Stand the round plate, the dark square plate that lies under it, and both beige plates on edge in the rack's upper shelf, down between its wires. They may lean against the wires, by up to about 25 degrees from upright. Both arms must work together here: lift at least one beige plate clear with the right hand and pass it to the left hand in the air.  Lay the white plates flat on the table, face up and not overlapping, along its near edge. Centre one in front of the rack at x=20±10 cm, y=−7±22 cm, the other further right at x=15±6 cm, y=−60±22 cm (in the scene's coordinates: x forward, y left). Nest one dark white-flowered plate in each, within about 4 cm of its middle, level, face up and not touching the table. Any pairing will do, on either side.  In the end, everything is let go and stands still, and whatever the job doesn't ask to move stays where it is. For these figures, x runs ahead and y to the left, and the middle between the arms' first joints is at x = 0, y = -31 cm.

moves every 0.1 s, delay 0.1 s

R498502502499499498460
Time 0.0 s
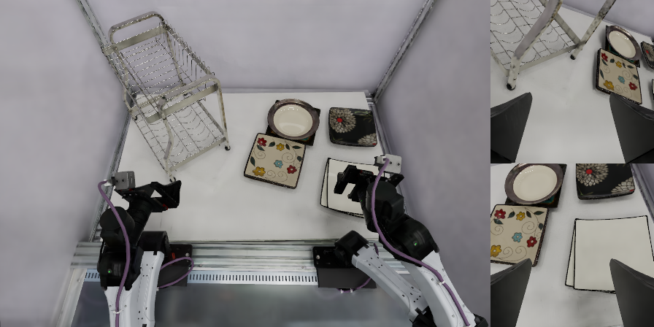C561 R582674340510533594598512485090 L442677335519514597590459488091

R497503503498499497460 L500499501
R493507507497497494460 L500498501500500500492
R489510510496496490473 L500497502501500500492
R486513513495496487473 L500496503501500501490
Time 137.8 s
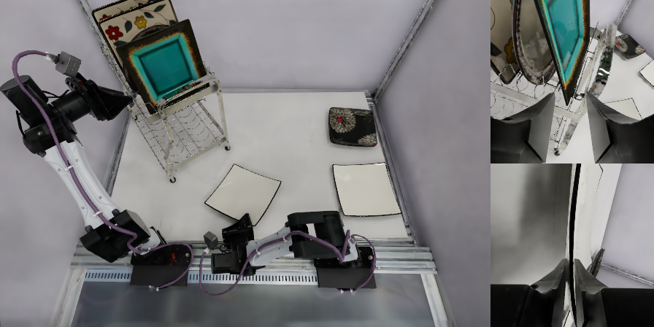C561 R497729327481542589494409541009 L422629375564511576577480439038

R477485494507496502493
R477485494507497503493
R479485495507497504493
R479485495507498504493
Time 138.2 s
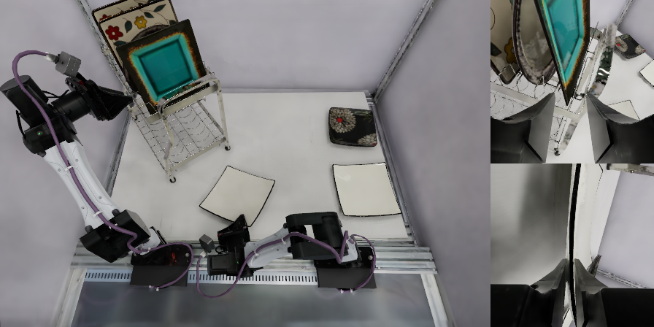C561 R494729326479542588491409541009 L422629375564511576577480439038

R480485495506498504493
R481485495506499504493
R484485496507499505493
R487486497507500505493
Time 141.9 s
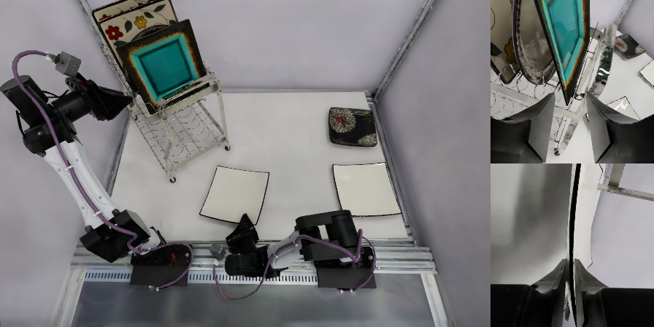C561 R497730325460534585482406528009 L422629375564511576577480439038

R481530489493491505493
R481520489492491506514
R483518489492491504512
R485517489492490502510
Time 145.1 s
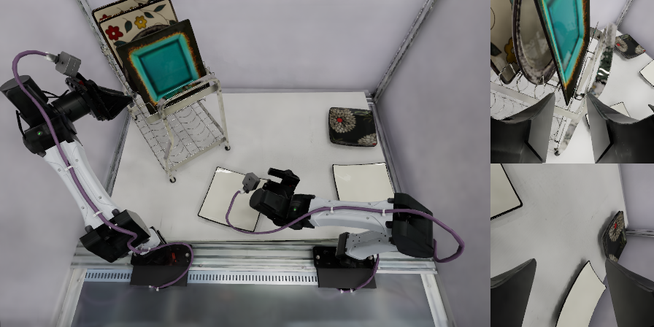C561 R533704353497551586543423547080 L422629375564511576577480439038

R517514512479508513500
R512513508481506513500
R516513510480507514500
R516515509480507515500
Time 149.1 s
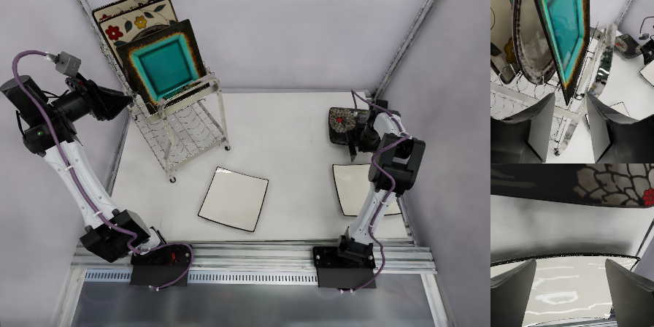C561 R617731389511598516599488505080 L422629375564511576577480439038

R482499497499500514500
R482499497499500514500
R482500497500500513500
R483501498500500512500
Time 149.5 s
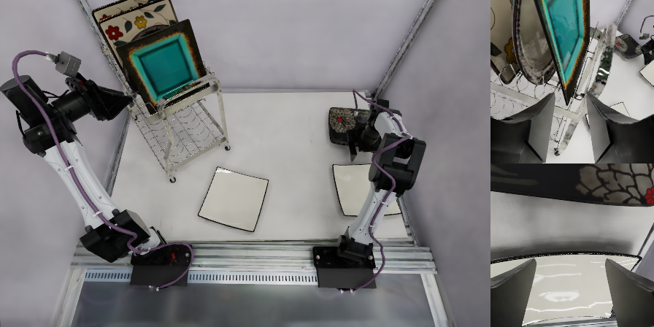C561 R616731388508599515600491504080 L422629375564511576577480439038

R485502499500500510500
R487501500501499508500
R491501502501500505500
R495500503502500503500
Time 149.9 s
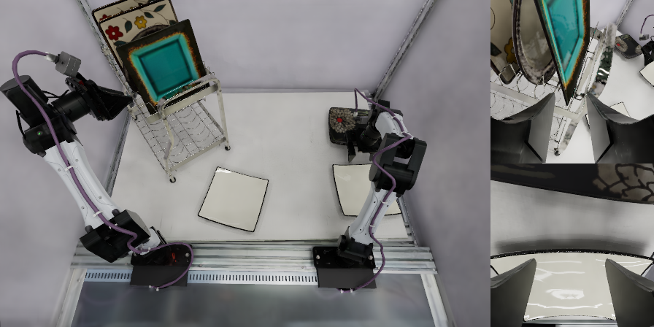C561 R613731387501599514600499505080 L422629375564511576577480439038

R498500502
hold
hold
hold
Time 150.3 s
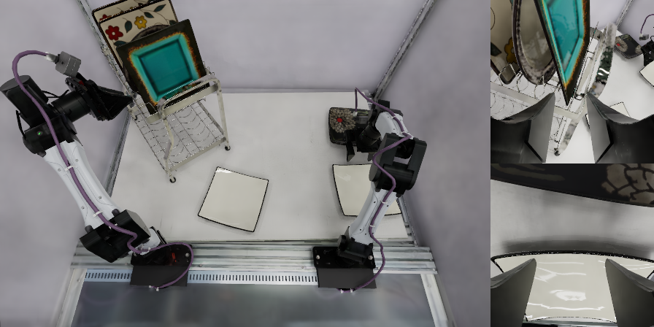C561 R612731388498599514600502505080 L422629375564511576577480439038

hold
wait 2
R501503501
R501507500
R501516499
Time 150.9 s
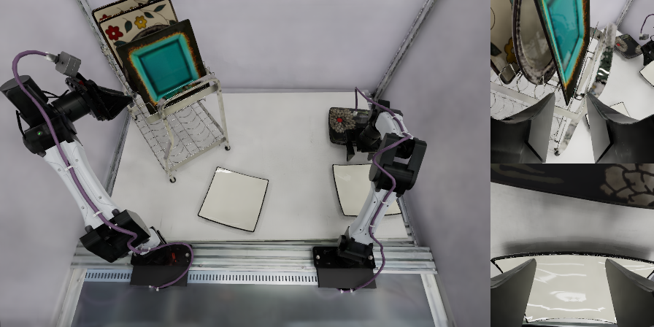C561 R612731388498599516600501505080 L422629375564511576577480439038

R500525498
R501528496
R501529494
R502522486
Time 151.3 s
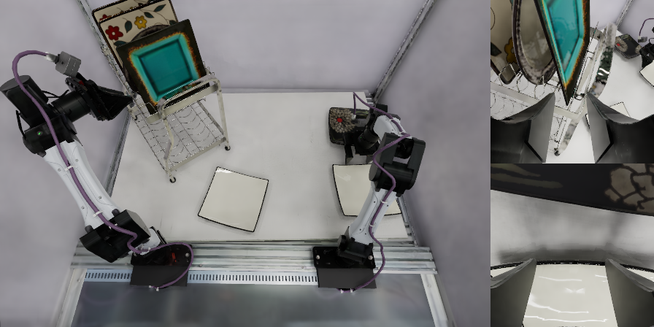C561 R612737388498599516600501505080 L422629375564511576577480439038

R502515478
R502509466
R502503457496500500500
R501503452495500501500
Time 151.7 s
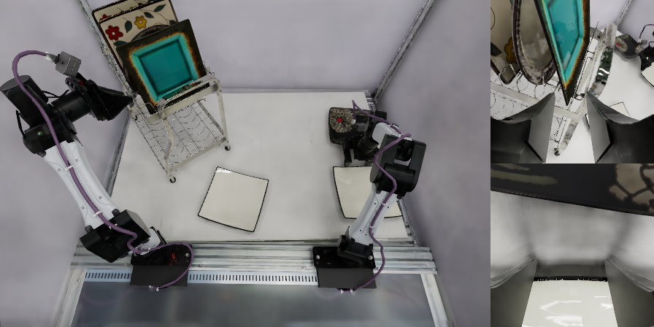C561 R613740384499598521600500504080 L422629375564511576577480439038

R500503453494499501500
R499503457495498501500
R499503460495498501500
R498503469495498501500
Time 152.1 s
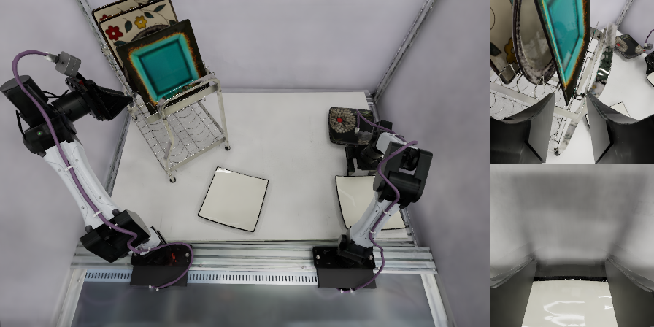C561 R613740375499598521600500502080 L422629375564511576577480439038

R498502477494498501500
R497502486495498501500
R496502489494498501500
R497495493495498501500
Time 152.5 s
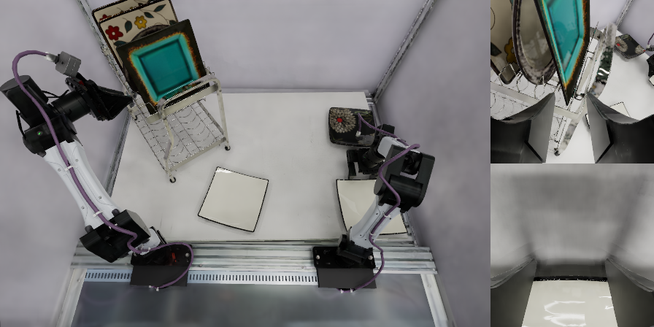C561 R614740372499598520600500502080 L422629375564511576577480439038

R497487497495498501500
R497475499496496500460
R498465500497495499460
R499468502500490495460
R499472504503486491478
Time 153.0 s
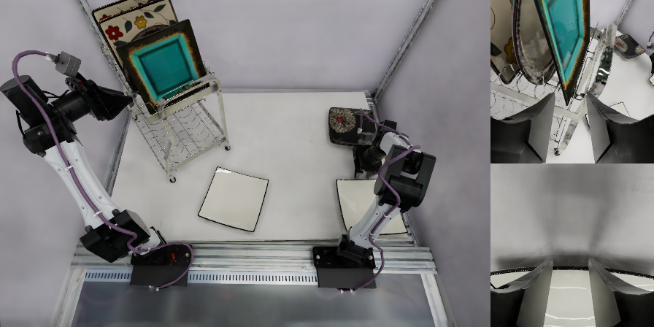C561 R614735372498598518600501503039 L422629375564511576577480439038

R499480508506481488483
R499487511508478486493
R501494513509476484500
R503496515510476483500
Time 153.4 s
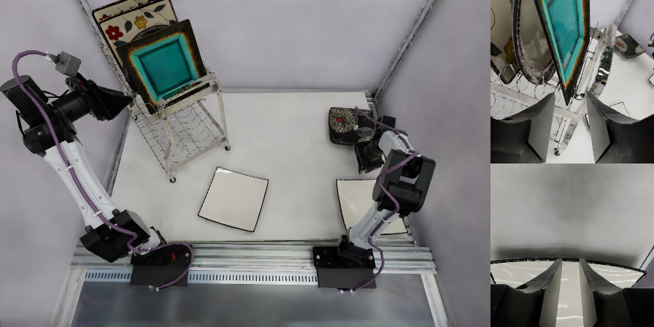C561 R613731374504597524598491519021 L422629375564511576577480439038

R505494520511475482500
R505491523513475481500
R505490525514475481500
R505490525514476481500
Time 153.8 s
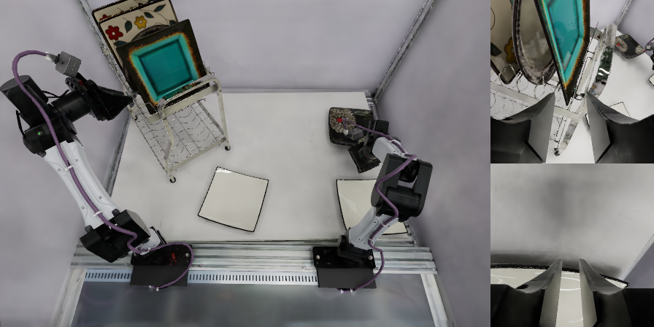C561 R613732376509594532591479536021 L422629375564511576577480439038

R504489526514476481500
R504488527514476481500
R503487527514475480500
R502485528515475480500
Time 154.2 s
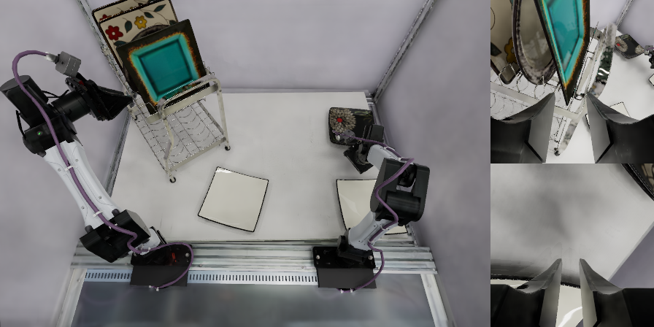C561 R614733381514588544576462552021 L422629375564511576577480439038

R501484528515475480500
R500483528516476480500
R499481528516476480500
R497481528516476480500
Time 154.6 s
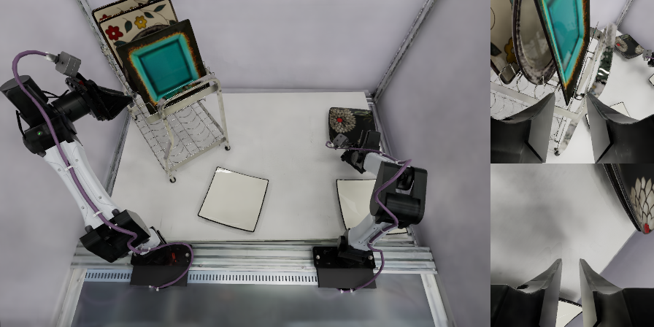C561 R614733384516582556557446562021 L422629375564511576577480439038

R496479528517475480500
R494478528517475480500
R492478528517475481500
R491476528517475481500
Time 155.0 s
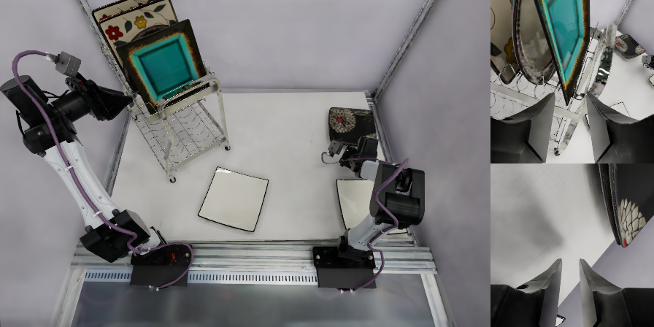C561 R614733387516575565538435566021 L422629375564511576577480439038

R492479530516477483500
R492484529514480485500
R494488525511485488500
R495495519508490492500
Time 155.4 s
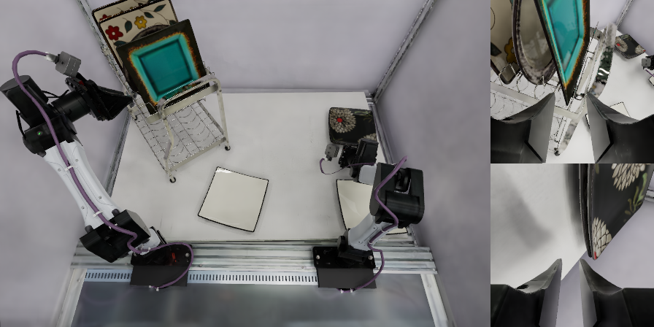C561 R612730394511564576515423562021 L422629375564511576577480439038

R496498515505493495500
R497499515505495496500
R497500514504496497500
R497499516504496497500
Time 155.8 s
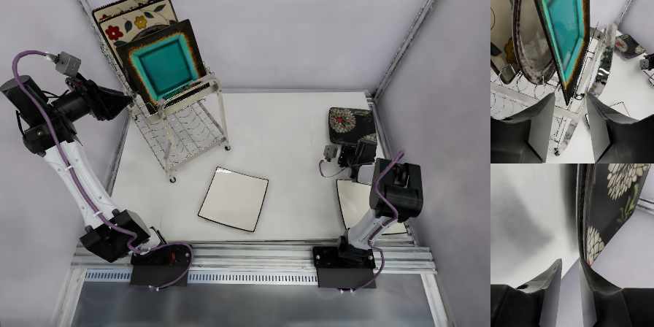C561 R612731396511562577511422561021 L422629375564511576577480439038

R497495516504497497500
R497492516505497498500
R497488515505497498500
R497487515506497498500
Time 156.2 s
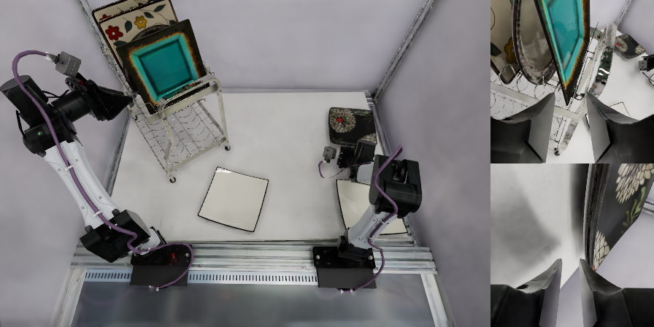C561 R612734396510563577511422562021 L422629375564511576577480439038

R497488514505497498500
R497489513505497498500
R497490512504497498500
R496494508503497498500
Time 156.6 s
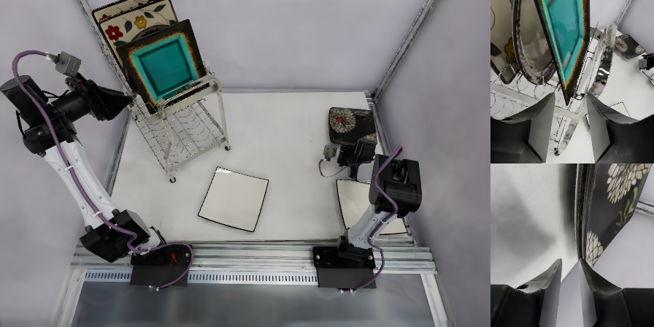C561 R612732398510561579510421560021 L422629375564511576577480439038

R497498504
hold
hold
R500501498
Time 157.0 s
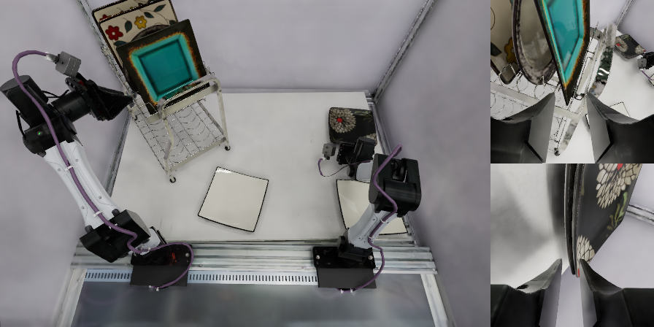C561 R611731400509559580507419558021 L422629375564511576577480439038

R500501498
R500502498
R500501498
R500501498
R500501498
R500501498
R500501498
R498501504
R495501510
R496501512
R498500513
R502500510
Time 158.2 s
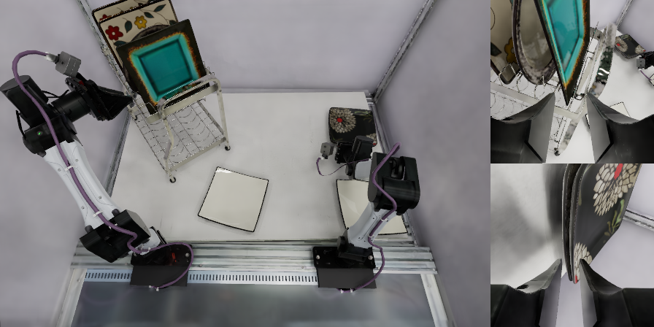C561 R609731403507559581505419558021 L422629375564511576577480439038

R504501508
R504502507499503501500
R503503506498503501500
R503502507498503501500
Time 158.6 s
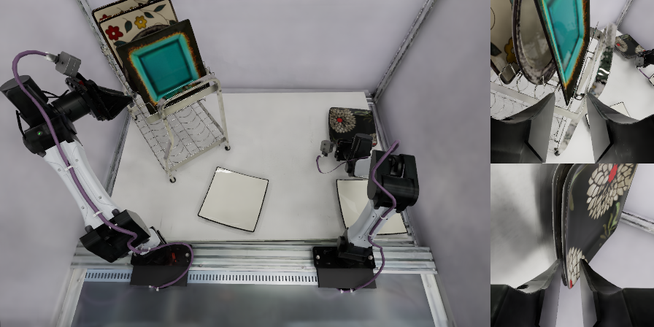C561 R610730405507558581505419558021 L422629375564511576577480439038

R503502508498503501500
R504502509498503501500
R504501510
R504500508
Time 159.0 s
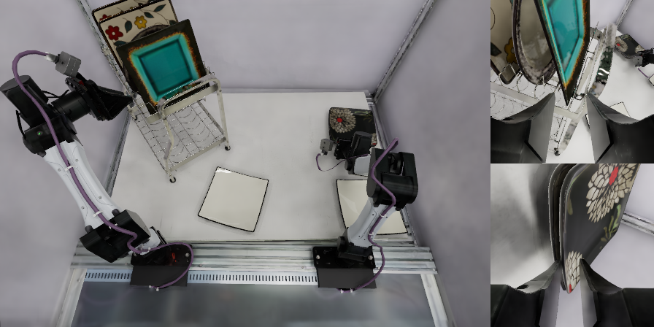C561 R610731407507559580506420559020 L422629375564511576577480439038

R503499506
R503498504
R503497504
R503500504
R503504504
R503503503
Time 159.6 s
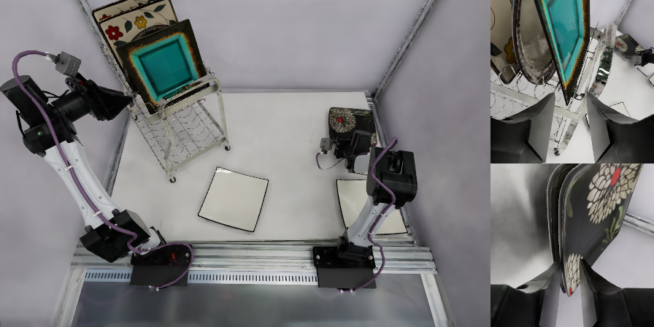C561 R610732408508560580506420560020 L422629375564511576577480439038

R502502502
R502504504
R503506507
R503506507
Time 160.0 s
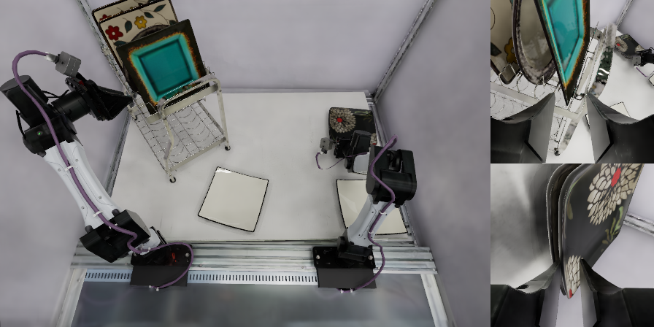C561 R610732408508560580506420559020 L422629375564511576577480439038

R502507507
R502508506
R502508507
R502509507
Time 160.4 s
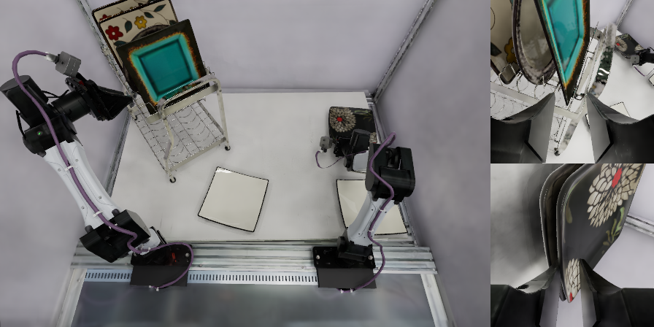C561 R611733411509559580507419559020 L422629375564511576577480439038

R501510506
R501510506
R501509503499501500481
R500508501499500500481
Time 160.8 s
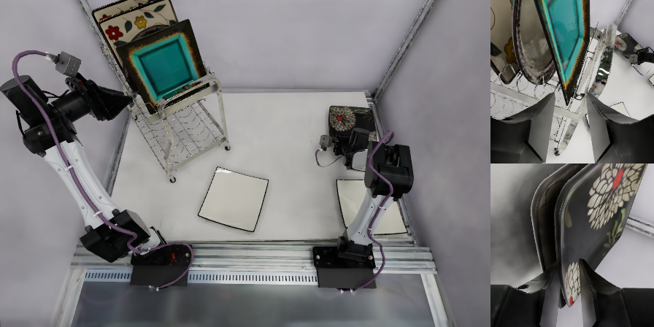C561 R611735413509559581507419558016 L422629375564511576577480439038

R500505500499500500489
R500503500499500500495
R500503500499500500495
R500503500499501501495
R500503500
R500503500
R500503500
R500503500
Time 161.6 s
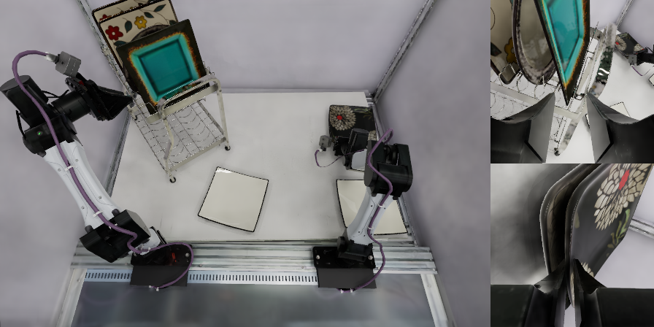C561 R611736413509559580506419558007 L422629375564511576577480439038

R500503499
R500503498
R500503498
R500503498
R500503498
R500503498
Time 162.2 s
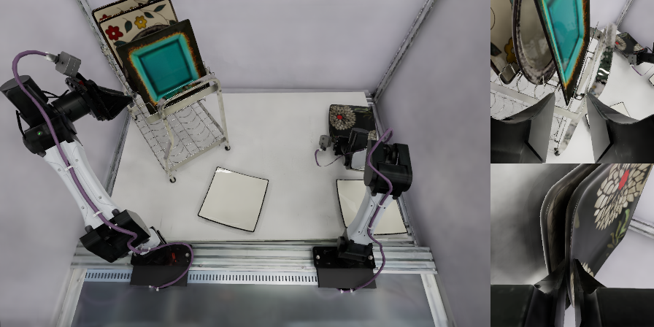C561 R611736414509559581507419558007 L422629375564511576577480439038

R500503498
R500503498
R500503498
R500500498
R500498498
R500488498500500500495
R500478499501500500495
R500464499503500499495
R500450500505500499495
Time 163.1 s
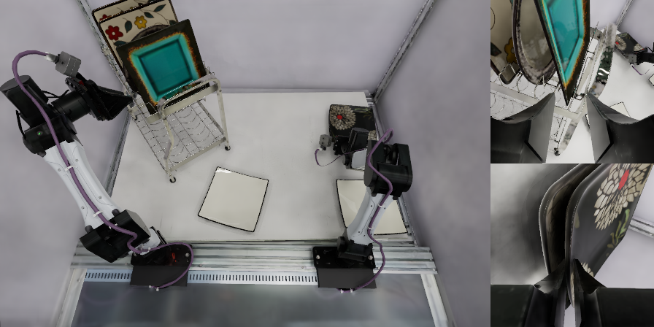C561 R611735413509560579508420560006 L422629375564511576577480439038

R497445497507504498495
R495441497510508497495
R489445491511514496496
R489450483511521495496
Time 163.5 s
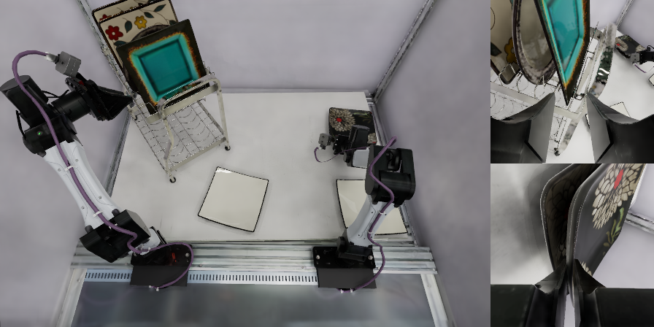C561 R607731409510565575513424564006 L422629375564511576577480439038

R490454475512525493496
R492456471512528493496
R495457468513530492496
R496459466514532493496
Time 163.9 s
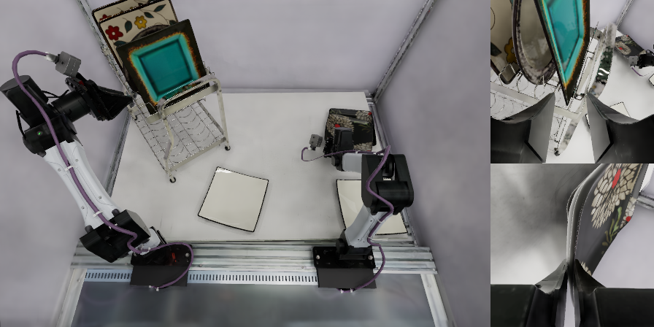C561 R599729399526568569523426564006 L422629375564511576577480439038

R504462475514526493496
R507465471514527493496
R507467466513528493496
R508469469512525493496
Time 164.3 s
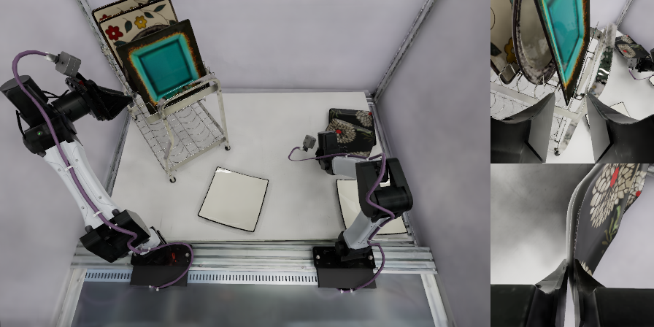C561 R595727392539566564531425558006 L422629375564511576577480439038

R506471463511525492496
R507474458511526492496
R509475460510524492496
R510477456509524491496
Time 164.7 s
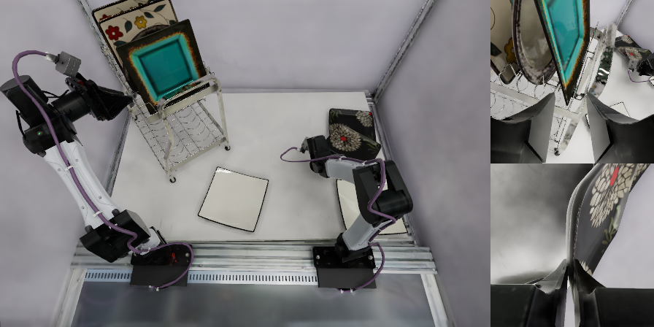C561 R591726380552564556541424549006 L422629375564511576577480439038

R512478453509525491496
R513477454509524489496
R514477452509523488496
R516476451509523487496
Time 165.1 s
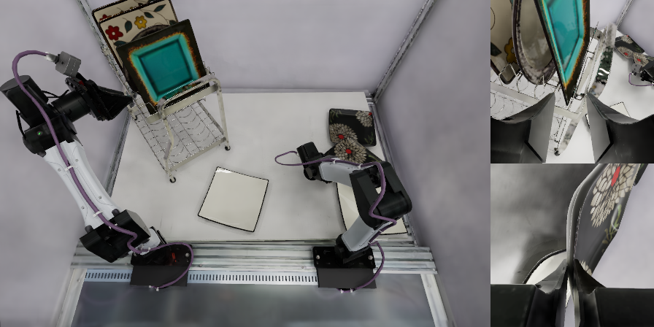C561 R590728369560566546550425542006 L422629375564511576577480439038

R517474453509522486496
R520473452509521484496
R520476452508520485496
R520478455506517485496
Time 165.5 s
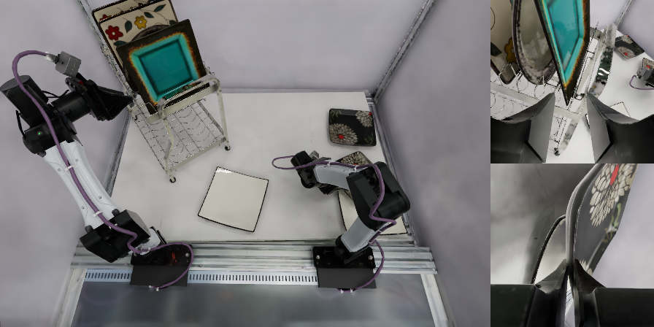C561 R590728355569564534557423529006 L422629375564511576577480439038

R519478464505512485496
R520479469502509485496
R520480472500506484496
R520481474498504484496
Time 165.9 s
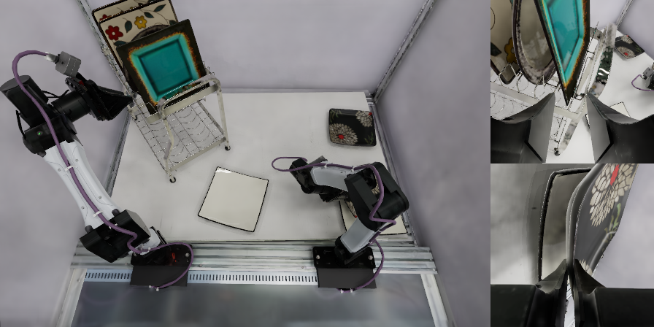C561 R591728346574563525561422514006 L422629375564511576577480439038

R519482476497502485496
R519481479496500485496
R519481481495499486496
R518481481494498486496
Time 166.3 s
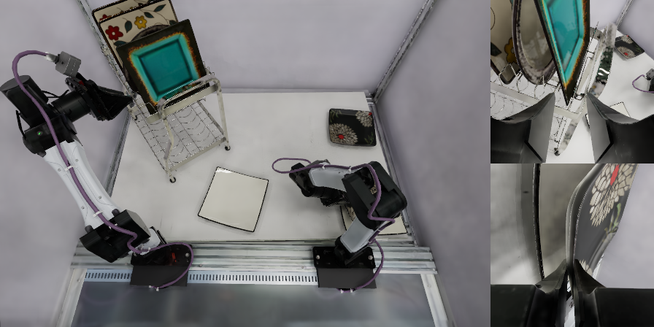C561 R592728342577561520561421507006 L422629375564511576577480439038

R518482481493498486496
R518482480492498486496
R519481483492497486496
R519480485491496487496
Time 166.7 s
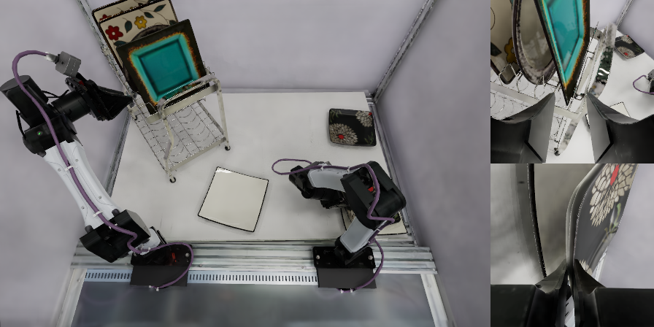C561 R592729339578560517561421503006 L422629375564511576577480439038

R519480488491494487496
R518480489491494487496
R518479490491493487496
R518479490491493487496
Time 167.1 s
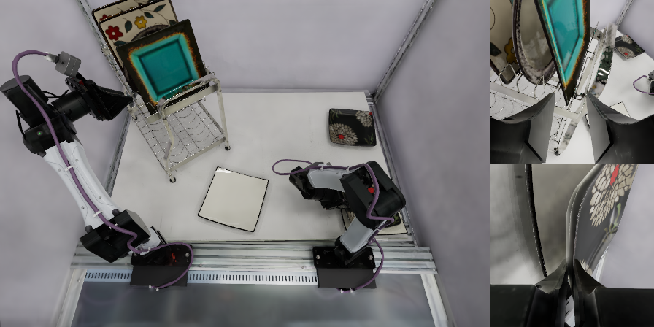C561 R592729338578560516560420503006 L422629375564511576577480439038

R517479492492494487496
R515480496494494488496
R511482501497494490496
R509485503499495492496
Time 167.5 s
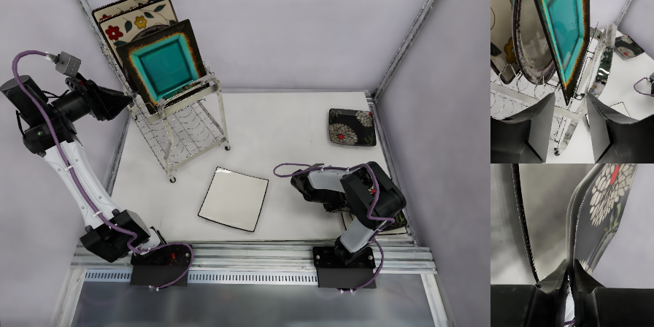C561 R594727335581557514557418509006 L422629375564511576577480439038

R506489503501496494496
R504494503501498496496
R502498502
hold
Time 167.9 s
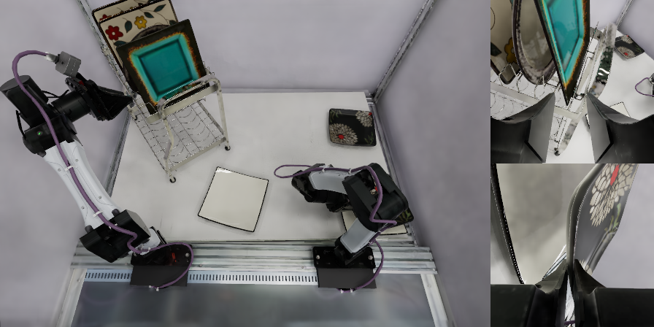C561 R596723335584552517551415512006 L422629375564511576577480439038

R499502501
R499502501
R499502500
R499502500
R499502500
R499502500
R499502501
R499502501
R499505501
R499509501
R499517502
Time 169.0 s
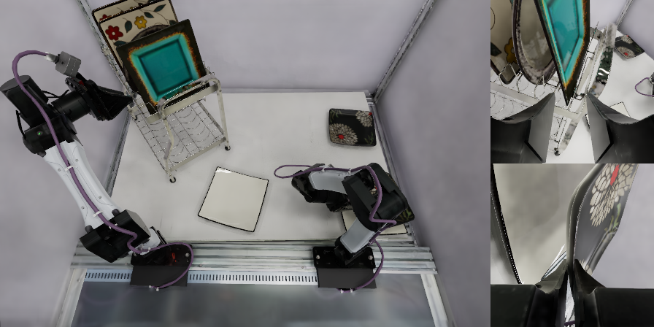C561 R597723335584552517550414513006 L422629375564511576577480439038

R499525503
R499530502
R499531503
R498527504503500502496
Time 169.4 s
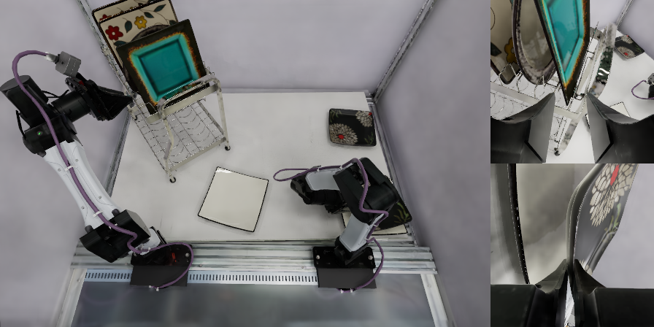C561 R597729335585551516549414514006 L422629375564511576577480439038

R498522504504500502496
R498515503503500502515
R499509502503500502515
R499505502502501502513
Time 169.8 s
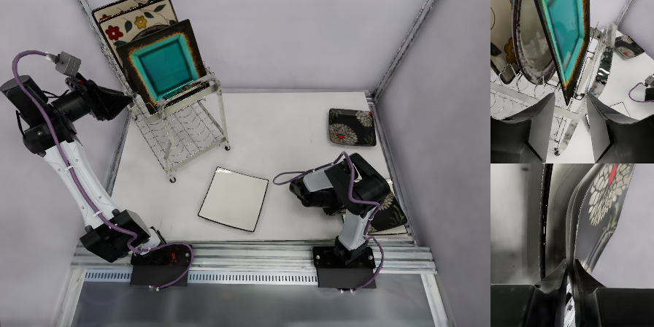C561 R597734336585550517548414514012 L422629375564511576577480439038

R498508500502502504500
R497509498501502505500
R496509498501502505500
R496509499501502505500
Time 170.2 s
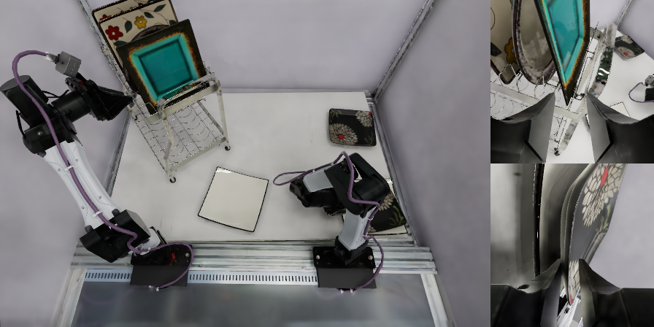C561 R597733337586548519546412514020 L422629375564511576577480439038

R493507499501502505500
R490505498501502505500
R482498495500502504500
R475493494500502504500
